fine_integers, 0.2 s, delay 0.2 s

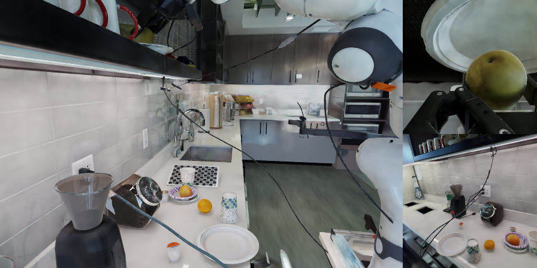R 739 -89 720, 75 4 -66, -6 100 -1, 63. Camera 396 632 575, 20 -96 -20, -98 -20 0
73856,-8874,71979,-669,22936,216,6279

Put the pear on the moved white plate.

75454,-9972,70323,-595,22333,303,2264
